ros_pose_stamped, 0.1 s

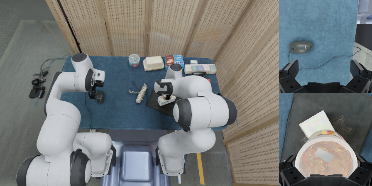R 401 -243 121, -1 0 -100, -99 15 1, 81. L 325 248 297, -2 0 -100, -100 0 2, 85. Camera -167 -13 1210, 47 -2 -88, -2 -100 1
right_pose: {position: {x: 0.4006, y: -0.2427, z: 0.1209}, orientation: {x: 0.652, y: -0.758, z: -0.001, w: 0.003}}
right_gripper: {position: 0.0808}
left_pose: {position: {x: 0.3252, y: 0.2479, z: 0.2974}, orientation: {x: 0.707, y: -0.708, z: -0.005, w: 0.008}}
left_gripper: {position: 0.0849}

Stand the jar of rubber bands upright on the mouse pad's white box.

right_pose: {position: {x: 0.3999, y: -0.2478, z: 0.1150}, orientation: {x: 0.653, y: -0.757, z: 0.000, w: 0.004}}
right_gripper: {position: 0.0409}
